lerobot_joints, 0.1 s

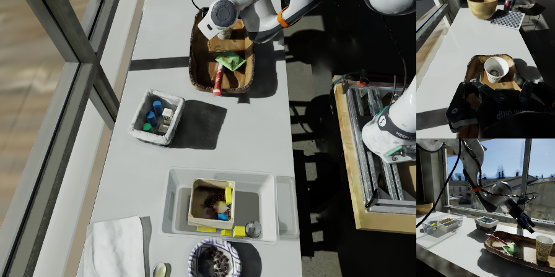R joints -9 32 -21 -107 -68 144 -58, 572 -430 168, 2 -78 -63, -100 -1 -3, 88. Camera 560 485 904, 3 -46 -89, -100 -7 0
{"j1.pos": -8.8, "j2.pos": 32.4, "j3.pos": -21.3, "j4.pos": -107.0, "j5.pos": -68.2, "j6.pos": 144.0, "j7.pos": -58.4, "grip.pos": 99}

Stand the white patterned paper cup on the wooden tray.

{"j1.pos": -9.4, "j2.pos": 32.1, "j3.pos": -20.4, "j4.pos": -107.0, "j5.pos": -66.0, "j6.pos": 142.6, "j7.pos": -61.5, "grip.pos": 100}
